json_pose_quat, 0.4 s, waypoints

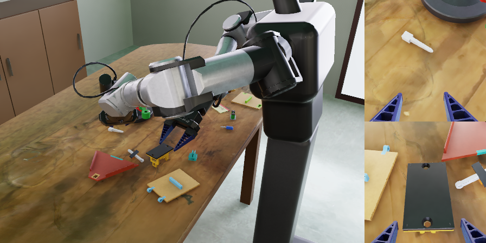R 308 204 50, 18 87 -47, 98 -20 0, 63. L 490 231 94, 47 -53 -71, -75 -66 0, 43. Camera -241 1130 788, 40 -76 -51, -88 -47 0
{"right": {"position": [0.308, 0.204, 0.050], "rotation": [0.325, -0.663, -0.543, -0.401], "gripper": 0.063}, "left": {"position": [0.490, 0.231, 0.094], "rotation": [0.157, 0.843, -0.378, 0.349], "gripper": 0.043}}

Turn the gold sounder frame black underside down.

{"right": {"position": [0.310, 0.213, 0.046], "rotation": [0.326, -0.663, -0.542, -0.400], "gripper": 0.064}, "left": {"gripper": 0.044}}
